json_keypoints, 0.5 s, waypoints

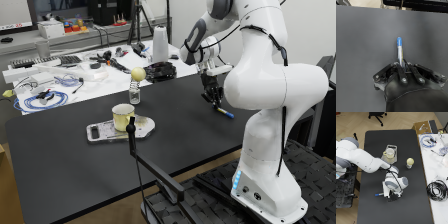R 491 -252 21, -53 -5 -85, -11 99 0, 17. Camera -427 556 683, 75 -43 -50, -50 -87 0
{"arm": {"points": [554.8, -245.0, 122.3, 493.4, -269.9, 20.6, 489.4, -233.3, 20.7]}}

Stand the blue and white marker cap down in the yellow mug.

{"arm": {"points": [556.5, -244.5, 134.4, 494.0, -260.8, 32.8, 491.9, -240.9, 32.9]}}
